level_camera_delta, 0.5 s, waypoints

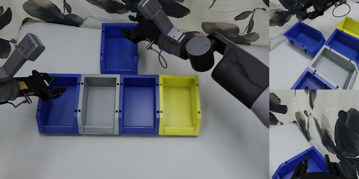R -19 675 488, -70 38 60, 63 -7 78, 38. L -217 693 298, 51 77 39, 60 0 -80, 37. Camera 850, 0 93 38, 100 0 0

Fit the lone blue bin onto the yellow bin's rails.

R491504522493543510500 L499500500501499500501
